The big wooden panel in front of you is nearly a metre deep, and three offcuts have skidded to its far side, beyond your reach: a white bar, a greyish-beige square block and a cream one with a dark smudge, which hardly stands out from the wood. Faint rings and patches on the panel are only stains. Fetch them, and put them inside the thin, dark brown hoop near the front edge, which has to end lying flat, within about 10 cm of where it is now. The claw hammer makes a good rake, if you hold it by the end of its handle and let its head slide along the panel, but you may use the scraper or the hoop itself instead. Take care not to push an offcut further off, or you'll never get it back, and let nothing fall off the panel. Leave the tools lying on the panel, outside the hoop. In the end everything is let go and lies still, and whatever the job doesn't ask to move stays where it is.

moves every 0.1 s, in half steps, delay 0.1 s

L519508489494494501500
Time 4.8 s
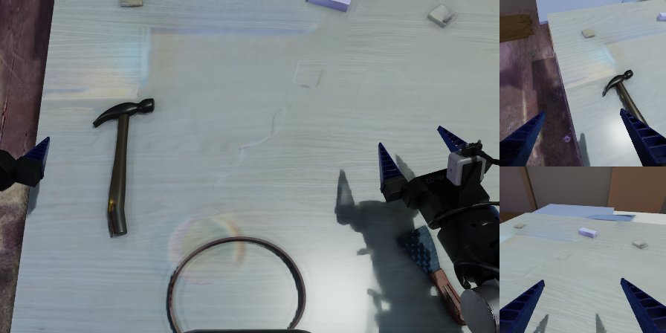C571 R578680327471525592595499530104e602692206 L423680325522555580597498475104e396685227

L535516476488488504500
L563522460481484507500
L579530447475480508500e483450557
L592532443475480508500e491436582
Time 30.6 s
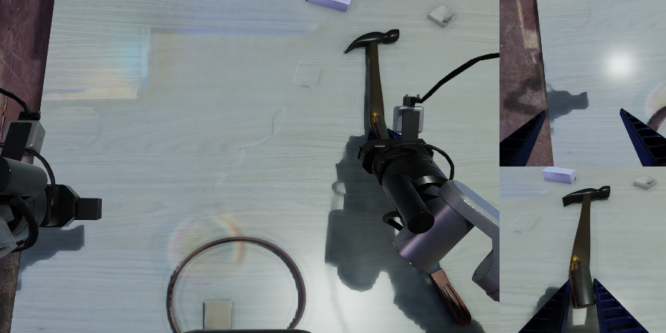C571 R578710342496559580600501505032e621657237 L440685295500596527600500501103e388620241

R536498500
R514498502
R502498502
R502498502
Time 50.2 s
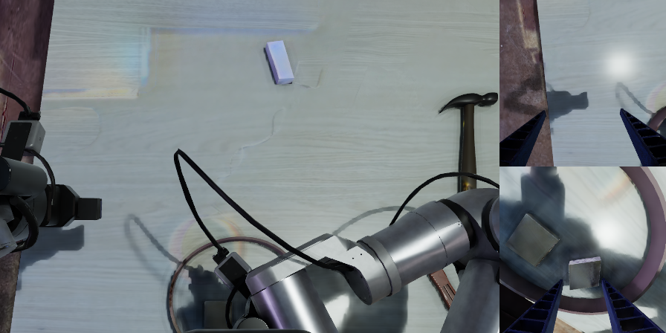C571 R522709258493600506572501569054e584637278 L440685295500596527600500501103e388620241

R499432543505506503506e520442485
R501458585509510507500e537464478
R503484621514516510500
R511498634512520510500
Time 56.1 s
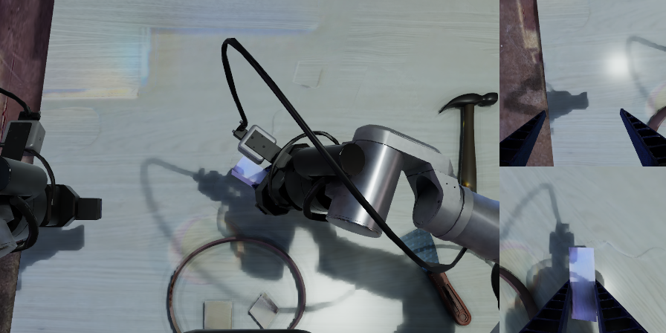C571 R517701310455585527552500586031e604646265 L440685295500596527600500501103e388620241

R476498362500452502490e521512477
R479500366500454500490e512518486
R482512396498464500490
R486526421498474500490
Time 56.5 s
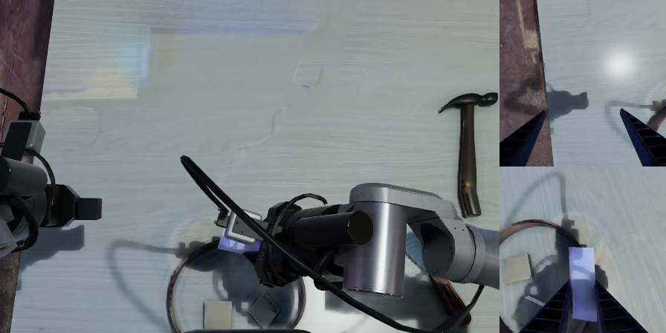C571 R512700283448585511520500598031e608648261 L440685295500596527600500501103e388620241

R493540455500488500490
R499550478
R500542490
R501532492
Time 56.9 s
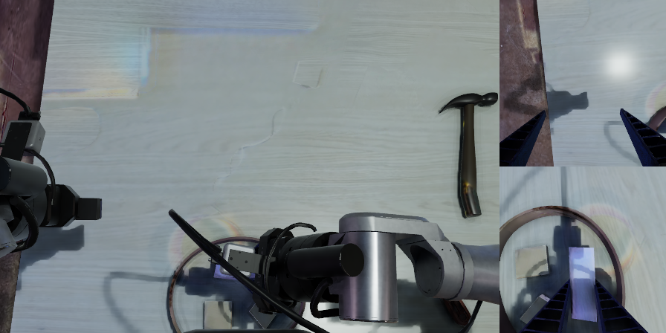C571 R511708275447585507512499599031e609652259 L440685295500596527600500501103e388620241

R499518496
R499508496
hold
hold
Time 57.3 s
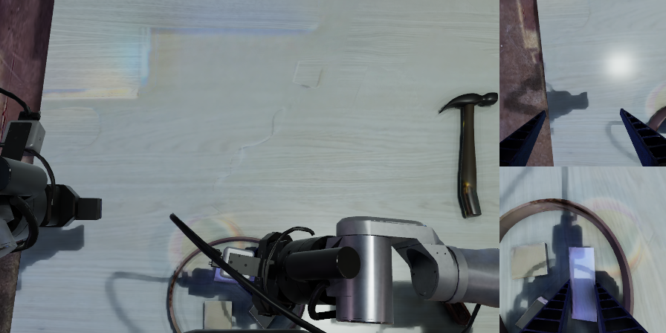C571 R511711275447585507512500599031e609654259 L440685295500596527600500501103e388620241

R500502500498500500516
R500504500498500500516
R504480499500500500513
R508458499
R517430507502502500500
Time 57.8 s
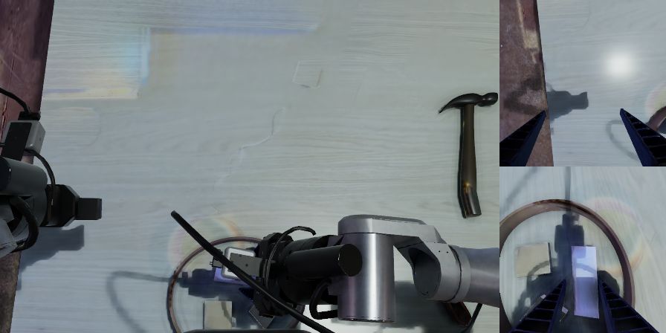C571 R512709274447585506512501599045e610652258 L440685295500596527600500501103e388620241

R524416512
R543428540504512501540
R560448561504522501540
R576460571500528500540
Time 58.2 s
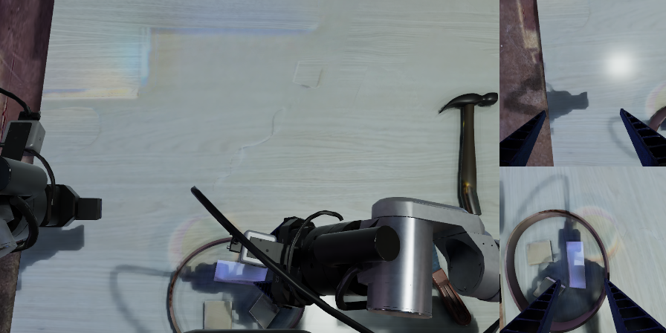C571 R519695278448585509518500598070e614641254 L440685295500596527600500501103e388620241

R583464578500530500523
R579468577500530500511e522478458
R574472571500528500500e513486470
R555478552500520500500
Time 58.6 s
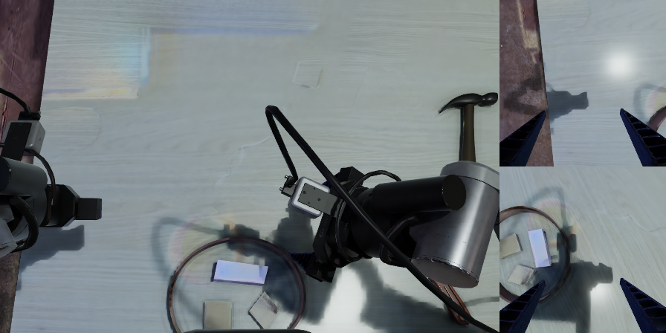C571 R535688293451585519537500593102e619635245 L440685295500596527600500501103e388620241

R538484537500514500500
R519492517500508502500
R507496505
hold
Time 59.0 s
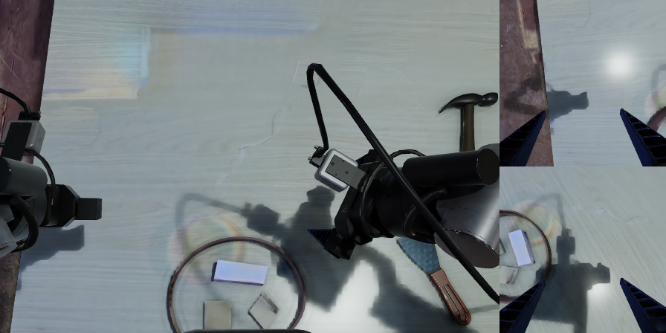C571 R542686300453585524546500589102e621633242 L440685295500596527600500501103e388620241

hold
hold
hold
hold
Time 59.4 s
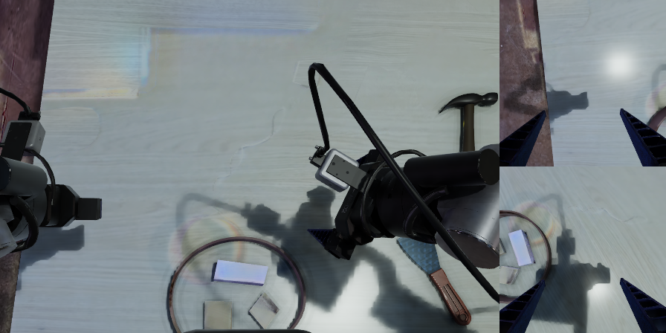C571 R542686300452585524546500589102e621633242 L440685295500596527600500501103e388620241

hold
hold
hold
hold
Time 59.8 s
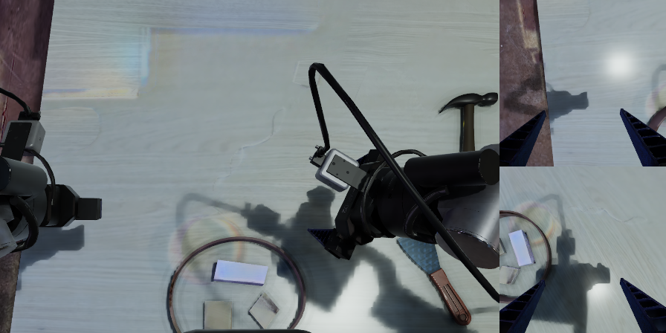C571 R542685300452585524546500589102e621633242 L440685295500596527600500501103e388620241

hold
hold
hold
hold
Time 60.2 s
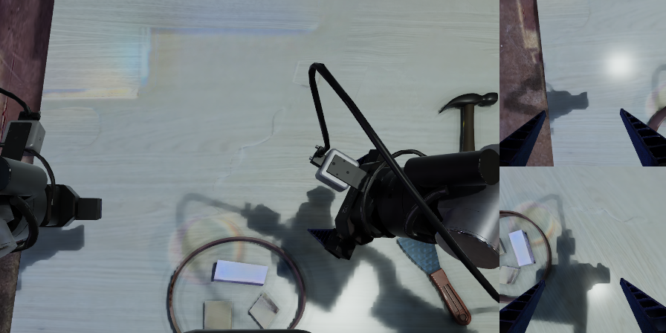C571 R542685300452585524546500589102e621633242 L440685295500596527600500501103e388620241

done
